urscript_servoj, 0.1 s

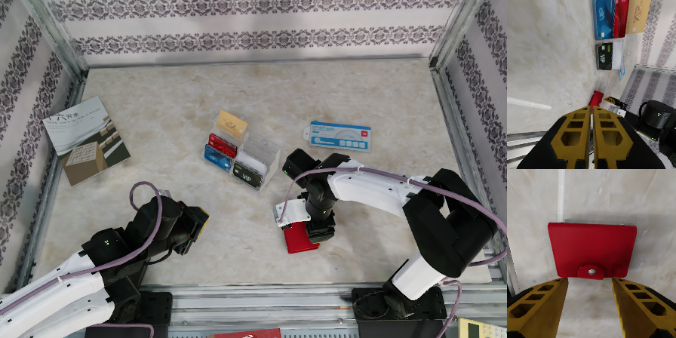R joints 41 92 52 -49 -4 -59, 187 -129 43, -3 6 -100, 98 19 -2, 56. L joints -50 39 23 -25 -4 -93, 171 123 130, 55 -52 -65, 47 -45 76, 0. Camera -159 -12 942, 49 2 -87, -1 -100 -4
servoj([0.7239, 1.5988, 0.9019, -0.8597, -0.0662, -1.0338]) # right
rq_move(101) # right
servoj([-0.8733, 0.6816, 0.3991, -0.4304, -0.0649, -1.6295]) # left
rq_move(255) # left

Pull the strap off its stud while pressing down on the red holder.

servoj([0.7108, 1.6134, 0.8597, -0.7861, -0.0670, -1.0345]) # right
rq_move(102) # right
